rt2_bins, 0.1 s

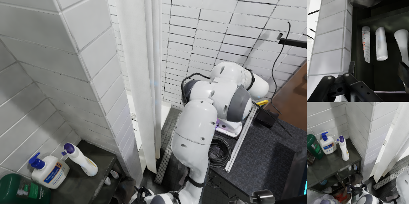R 145 667 24, 75 -12 -65, 15 99 0, 68. Camera -18 690 838, 40 -50 -76, -78 -62 0

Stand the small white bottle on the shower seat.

0 128 128 127 129 128 127 50
